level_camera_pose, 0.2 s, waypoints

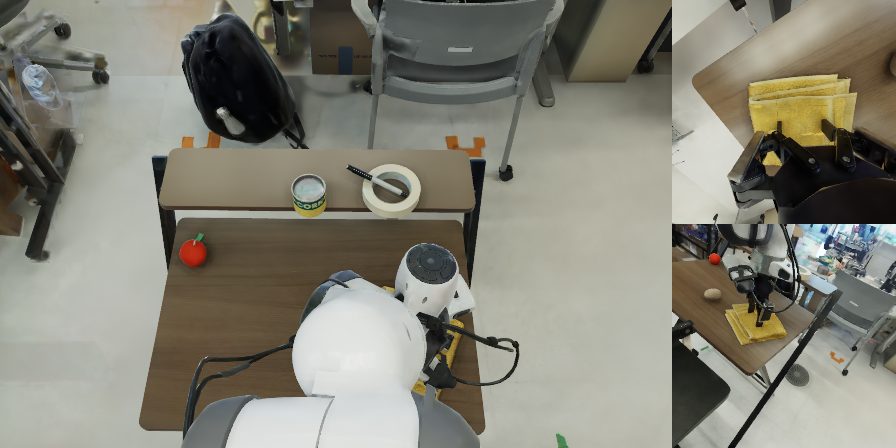R 128 1006 333, 1 100 0, -89 1 46, 71. Camera 1034, -1 86 51, 100 1 0
R532751333501600500411501546071

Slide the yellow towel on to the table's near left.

R525755343500600500411500546070
